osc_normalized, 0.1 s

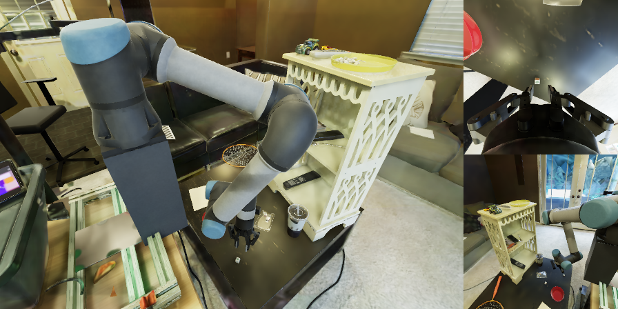R 257 -111 91, -21 -19 -96, 61 -79 2, 34. Camera -8 -514 907, 40 71 -58, 86 -51 -3

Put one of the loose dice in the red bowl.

[0.002, 0.001, 0.004, 0.000, 0.000, 0.000, 0.20]
